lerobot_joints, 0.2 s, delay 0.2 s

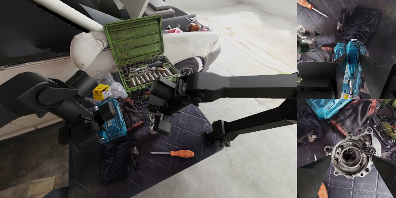R joints -6 74 55 -49 0 0, 175 -164 130, 22 29 -93, 79 -61 0, 79. L joints 19 108 100 -79 15 123, 191 77 163, -18 -20 -96, -11 98 -18, 21. Camera 5 -46 572, 51 -21 -83, -38 -93 0
{"right_j1.pos": -5.6, "right_j2.pos": 74.0, "right_j3.pos": 54.9, "right_j4.pos": -49.4, "right_j5.pos": 0.0, "right_j6.pos": -0.3, "right_grip.pos": 91, "left_j1.pos": 18.7, "left_j2.pos": 108.2, "left_j3.pos": 100.1, "left_j4.pos": -79.5, "left_j5.pos": 15.4, "left_j6.pos": 122.7, "left_grip.pos": 24}

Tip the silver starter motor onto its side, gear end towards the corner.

{"right_j1.pos": -3.2, "right_j2.pos": 67.3, "right_j3.pos": 48.4, "right_j4.pos": -46.2, "right_j5.pos": 3.5, "right_j6.pos": 7.9, "right_grip.pos": 70, "left_j1.pos": 17.1, "left_j2.pos": 110.2, "left_j3.pos": 101.9, "left_j4.pos": -78.1, "left_j5.pos": 14.6, "left_j6.pos": 121.2, "left_grip.pos": 12}
